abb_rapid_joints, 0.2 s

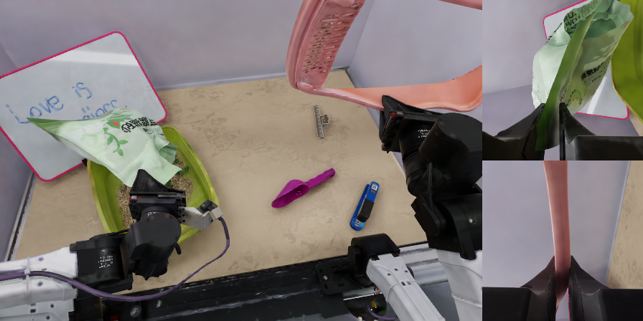R joints 0 24 49 -32 22 89, 221 -337 364, 91 -39 -13, -15 -1 -99, 8. L joints -78 55 28 2 -71 74, 212 145 241, 98 -10 -15, -14 14 -98, 13. Camera -124 1 749, 56 -9 -82, -16 -99 0
T_ROB_R: MoveAbsJ [-0.3,23.9,48.7,-32.4,22.2,89.1], vmax, fine, tool0;
T_ROB_R: g_MoveTo 8.5;
T_ROB_L: MoveAbsJ [-77.9,55.4,28.3,2.3,-70.8,73.7], vmax, fine, tool0;
T_ROB_L: g_MoveTo 12.5;

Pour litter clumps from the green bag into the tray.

T_ROB_R: g_MoveTo 0.0;
T_ROB_L: MoveAbsJ [-79.4,52.3,35.4,-16.2,-74.8,59.8], vmax, fine, tool0;
T_ROB_L: g_MoveTo 0.0;
